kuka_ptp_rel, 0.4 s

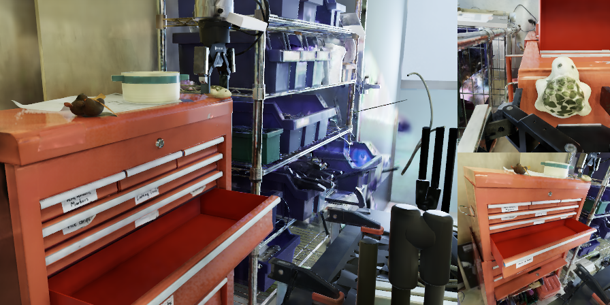R joints -1 34 -19 -82 12 115 -27, 686 -185 334, 0 0 -100, -11 99 0, 83. Camera 109 651 418, 53 -82 -22, -84 -54 0

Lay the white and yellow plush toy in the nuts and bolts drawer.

PTP_REL {A1 -0.03, A2 0.13, A3 -0.02, A4 0.10, A5 0.07, A6 -0.02, A7 -0.03}
GRIP(79.4)
